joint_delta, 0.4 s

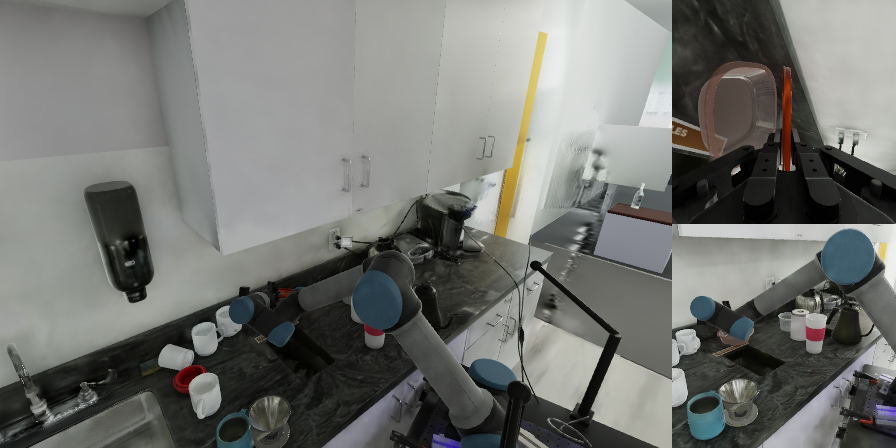R joints -155 -49 82 -147 -152 -27, 709 244 136, 55 -72 -42, 27 -33 91, 9. Camera -241 757 852, 71 -60 -37, -65 -76 0

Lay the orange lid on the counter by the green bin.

R505480493517498497491
